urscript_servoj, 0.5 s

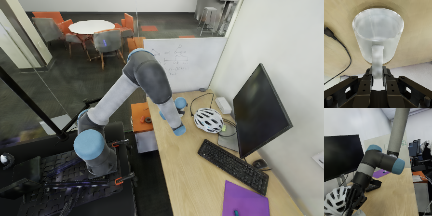R joints -174 -43 111 -187 -56 -224, 616 340 123, 35 60 -72, -87 50 0, 15. Camera 199 -349 913, 24 63 -74, 95 -30 5
servoj([-3.0343, -0.7484, 1.9286, -3.2664, -0.9742, -3.9171])
rq_move(210)

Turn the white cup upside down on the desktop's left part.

servoj([-2.9298, -0.8325, 1.7791, -2.7993, -1.2741, -3.9307])
rq_move(174)
